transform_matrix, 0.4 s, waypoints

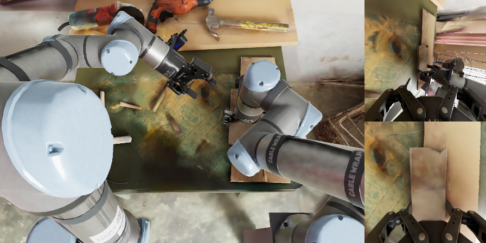R 350 -165 17, 0 -1 -100, -11 -99 1, 88. L 418 -44 137, -31 -75 -59, 0 -61 79, 88. Camera 12 -6 839, 40 4 -92, 1 -100 -4
right matrix: 0.994 -0.112 0.002 0.350 -0.112 -0.994 -0.013 -0.165 0.003 0.012 -1.000 0.017; gripper: 0.088
left matrix: 0.951 -0.003 -0.311 0.418 -0.247 -0.615 -0.749 -0.044 -0.188 0.789 -0.585 0.137; gripper: 0.088

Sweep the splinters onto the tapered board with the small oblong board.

right matrix: 0.994 -0.112 0.004 0.350 -0.112 -0.994 0.004 -0.165 0.003 -0.005 -1.000 0.015
left matrix: 0.950 -0.003 -0.311 0.418 -0.247 -0.615 -0.749 -0.044 -0.189 0.789 -0.585 0.137
